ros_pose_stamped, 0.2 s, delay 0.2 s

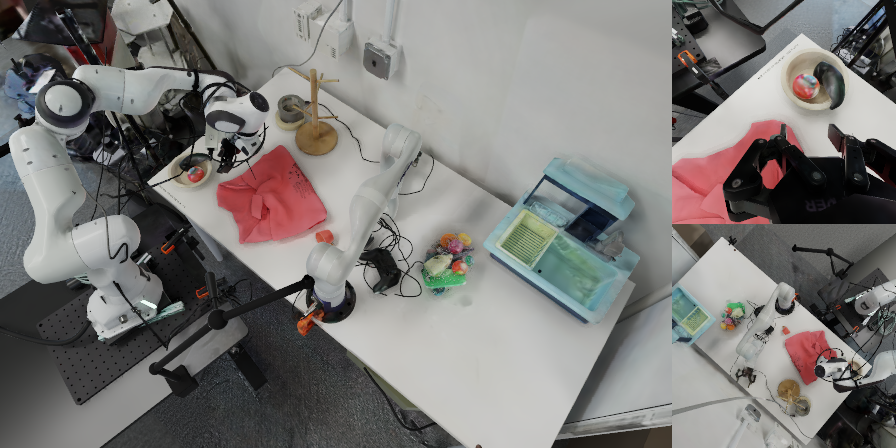R 445 212 117, -42 31 -85, 58 82 1, 62. Camera 194 -710 1355, 29 35 -89, 77 -64 0
pose: {position: {x: 0.4454, y: 0.2123, z: 0.1167}, orientation: {x: -0.290, y: -0.918, z: -0.086, w: 0.257}}
gripper: {position: 0.0620}

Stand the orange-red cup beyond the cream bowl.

pose: {position: {x: 0.4570, y: 0.1493, z: 0.1137}, orientation: {x: -0.253, y: -0.946, z: -0.093, w: 0.179}}
gripper: {position: 0.0619}
